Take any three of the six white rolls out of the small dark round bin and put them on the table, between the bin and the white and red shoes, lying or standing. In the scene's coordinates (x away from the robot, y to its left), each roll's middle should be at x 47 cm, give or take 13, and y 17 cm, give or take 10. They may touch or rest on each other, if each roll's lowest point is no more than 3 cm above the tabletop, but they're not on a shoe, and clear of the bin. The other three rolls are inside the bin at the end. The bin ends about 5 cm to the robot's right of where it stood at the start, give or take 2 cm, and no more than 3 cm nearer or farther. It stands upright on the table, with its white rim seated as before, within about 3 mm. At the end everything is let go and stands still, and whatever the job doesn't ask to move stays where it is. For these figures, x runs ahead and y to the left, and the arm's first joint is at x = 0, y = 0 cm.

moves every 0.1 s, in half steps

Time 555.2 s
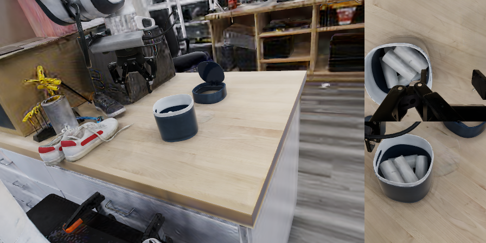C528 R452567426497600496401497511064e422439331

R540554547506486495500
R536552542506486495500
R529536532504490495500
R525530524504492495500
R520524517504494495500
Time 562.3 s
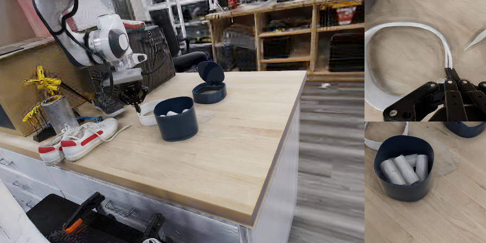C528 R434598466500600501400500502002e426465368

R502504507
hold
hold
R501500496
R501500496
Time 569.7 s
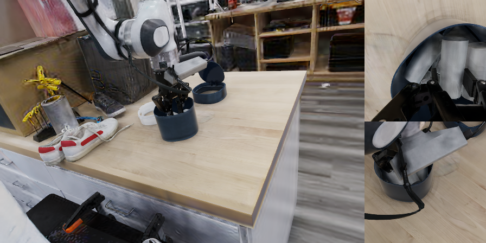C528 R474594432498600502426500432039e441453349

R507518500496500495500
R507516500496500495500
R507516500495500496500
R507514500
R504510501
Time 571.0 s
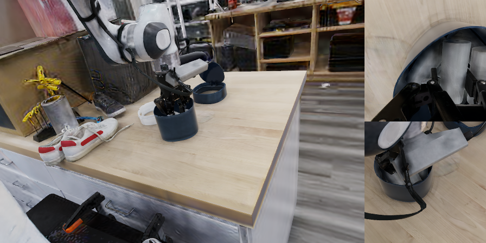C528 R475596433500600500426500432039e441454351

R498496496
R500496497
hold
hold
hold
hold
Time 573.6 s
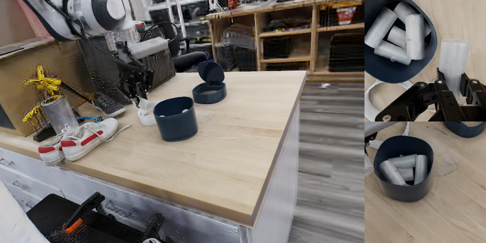C528 R450575423501600496427498432023e424440333

R426504479509502502490
R424504478509502502490
R414506475507502500490
R430504483507502500490
R432516484507502500490
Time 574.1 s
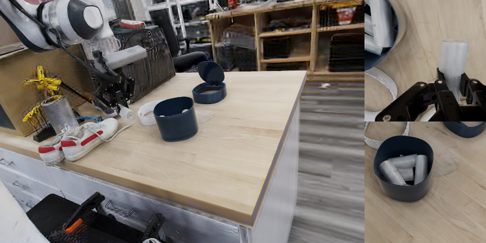C528 R436576418501600496427498431023e419438329

R432528484509502502490
R426542482508502503490
R440536487508502503490
R446548492508502503490
R452560497508502503490
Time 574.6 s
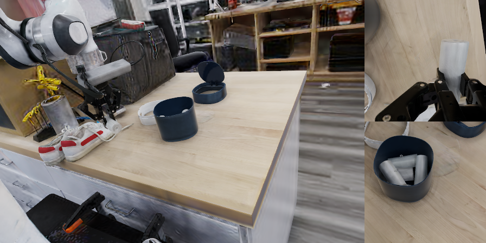C528 R425582414501600498427499432022e417438329

R451574499506502502490
R460570503
R470570507
R479564512
R486560515505500504490
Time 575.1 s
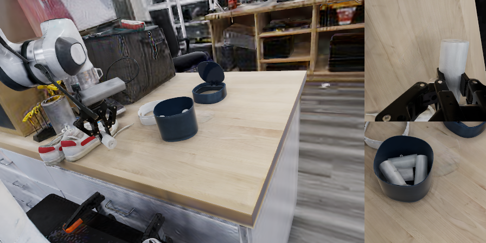C528 R419593411501600498427500432023e419441336

R489554514
R492548517
R494540518
R496534519
R497532520
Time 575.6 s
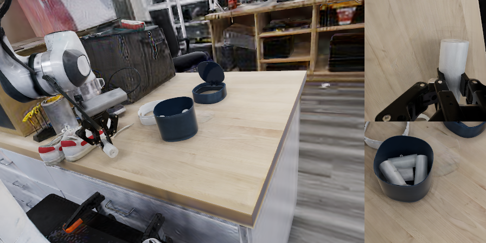C528 R417600410501600498426499432022e421444342

R499530522
R498530523
R498528523
R498522523
R499518524
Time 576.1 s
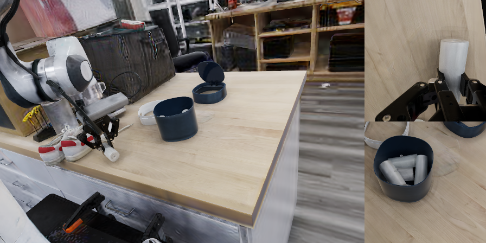C528 R417603410501600498426499432022e422445344

R499514524
R499512524
R499510524
R499510524
R499510522
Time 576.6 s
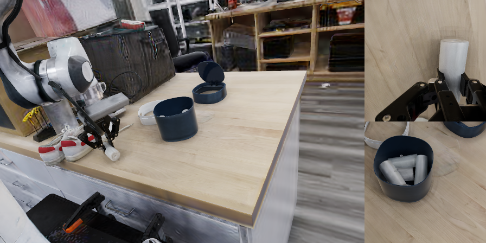C528 R417603412500600499427500432022e422446345

R499508514
R500506507
hold
hold
hold
hold
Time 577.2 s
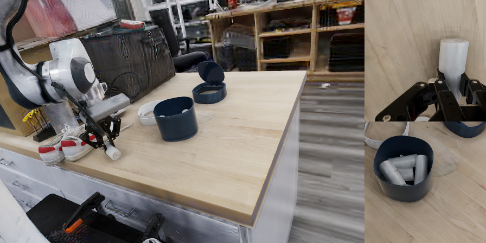C528 R417604413500600500426500432022e423446347

R498500499500500500522
R498500499500500500522
R498500499500500500522
R501498498500500500515
R503472500500500500506
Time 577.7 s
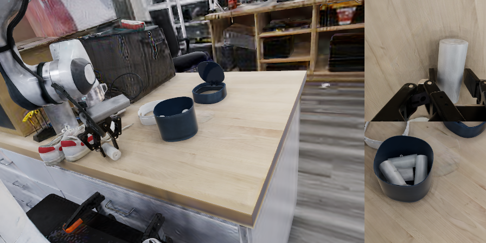C528 R417605413500600500427500432044e423446347

R504446501
R519408504495500504500
R536376502490498507500
R556356505487496510500
R568350506486496512500
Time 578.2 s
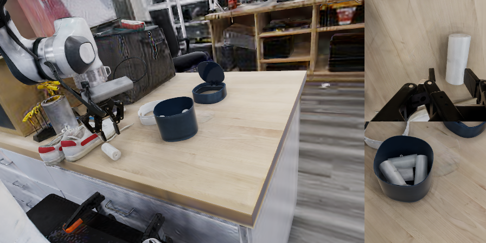C528 R423590417497600497425496434044e422442338

R571376505486494515500
R568404506486494515500
R562432507487494518500
R566456512487494518500
R570470517488496519500
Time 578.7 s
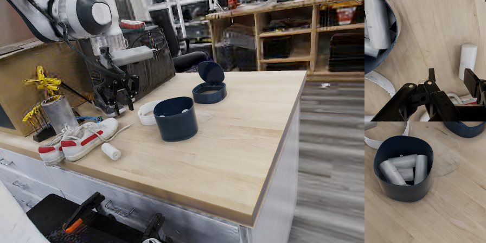C528 R439575420493599491425488434044e423440332

R570482523487496520500
R571488525487494520500
R573490529487494520500
R572492531487494520500
R573496532487494520500
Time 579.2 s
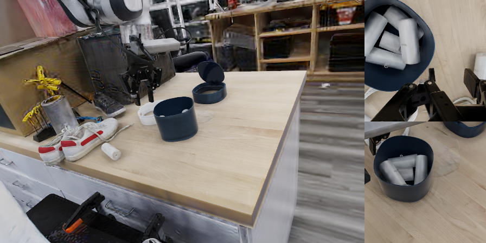C528 R455573424485598485426479436044e431444339

R570498530488492519500
R562502527490492517500
R550500523491492516500
R530498517493492512500
R520496513495492514500
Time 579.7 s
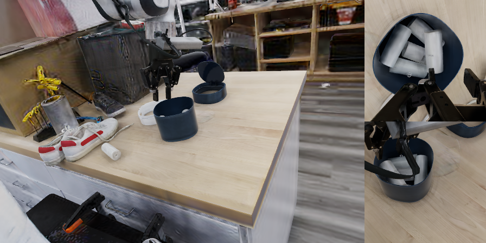C528 R467575429480596481427472438044e439450346

R516494509496492512500
R515494506496492512500
R515492504496492512500
R513492502496492512500
R510492503497492510500
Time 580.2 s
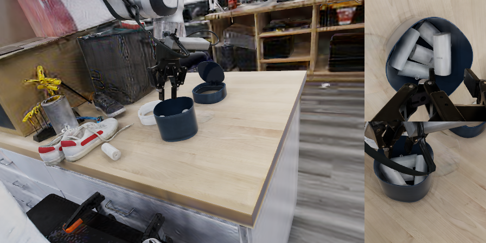C528 R471576430478595479427470438044e442453349

R510492503497492510500
R507492500496492509500
R501490498497492510500
R497488498498492509500
R494486495498492509500
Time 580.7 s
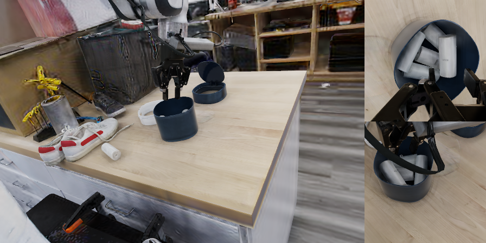C528 R473577431478595478427469439044e444455351

R492486494498492509500
R492484494498492509500
R492488497500494507500
R493492500501496506500
R492496501
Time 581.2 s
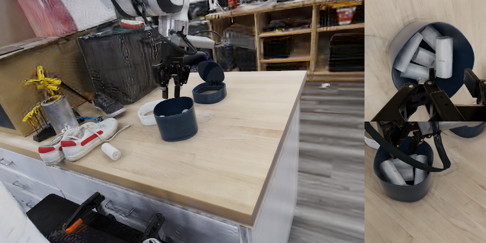C528 R473576430476594476430466436044e444455351

R490498503
R492498504
R493500502
R496500502
hold
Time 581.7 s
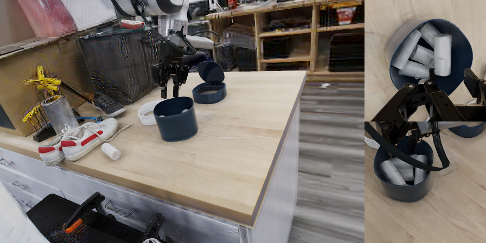C528 R472575431475594477431466436044e444455351

hold
hold
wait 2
R495524494498498503500
R488546489495498506500
R483568482492498507500
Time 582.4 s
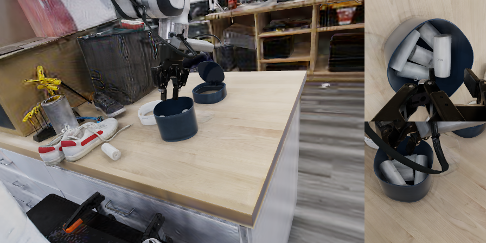C528 R471578430473593475432464436044e445457352

R482576481492498507500
R484572485494498505500
R492548494
R496538499
R496532502
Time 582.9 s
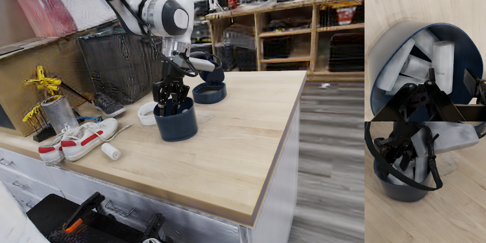C528 R468589426469590470434457438044e448461355

R496530502
R496530499
R495528496
R495528494
R495526494504498495500
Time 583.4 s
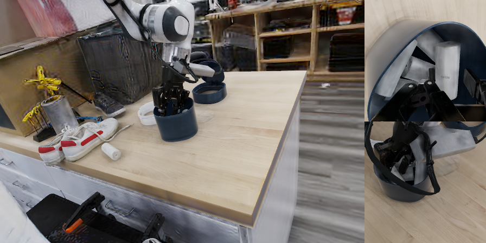C528 R467593426469590470434457438044e449463356

R495526494504498495500
R495524494504498495500
R498518496504498495500
R500512497504498495500
R501508498504498495500
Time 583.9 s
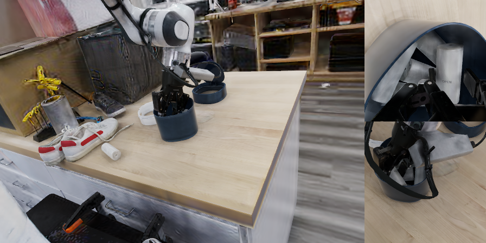C528 R466595425468590470435456438044e449463357

R501508498505500494500
R501508498505500494500
R500506497
R499502494
R499498494
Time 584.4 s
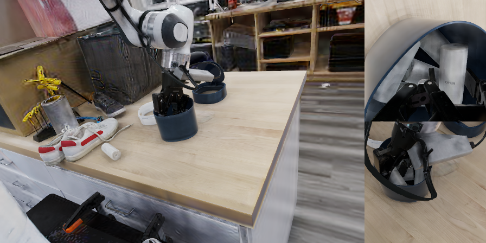C528 R467596426470591472434459437044e449463357

R500496493
R500498493
R502498494
R504498495
R504498498
